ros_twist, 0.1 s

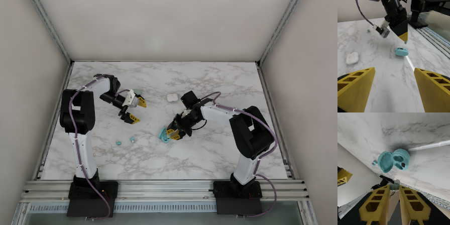R 230 -19 73, -25 69 -68, -49 -70 -52, 19. L 323 113 110, -28 -85 -44, -95 31 0, 76. Camera -164 1 956, 50 -1 -86, -1 -100 1

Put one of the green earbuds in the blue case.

right_twist: {linear: {x: -0.003, y: 0.008, z: -0.004}, angular: {x: -0.05, y: 0.14, z: -0.13}}
right_gripper: {position: 0.015}
left_twist: {linear: {x: 0.000, y: 0.000, z: 0.000}, angular: {x: 0.00, y: 0.00, z: 0.00}}
left_gripper: {position: 0.077}
